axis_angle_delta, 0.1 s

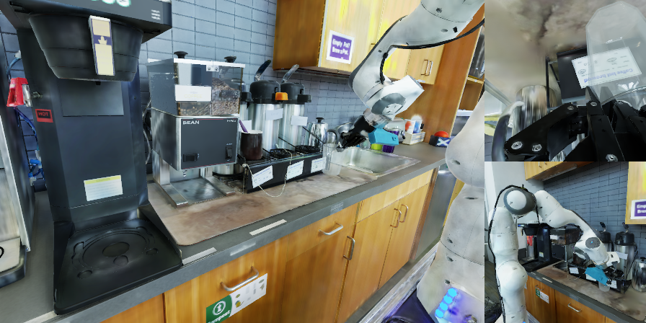R 481 -319 140, 64 -4 -76, 21 97 12, 10. Camera -27 610 350, 75 -60 -28, -62 -78 4

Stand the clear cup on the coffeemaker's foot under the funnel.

position: -0.2 0.7 0.7; rotation: 0.08 -0.03 1.00 1.4; gripper: 0.0
